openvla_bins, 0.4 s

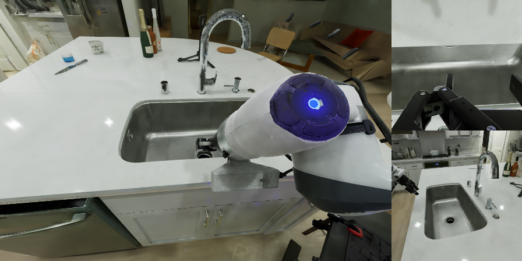R 60 53 479, -15 22 96, -99 1 -15, 73. Camera 1277, 3 -73 -69

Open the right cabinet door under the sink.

164 218 89 93 128 109 207
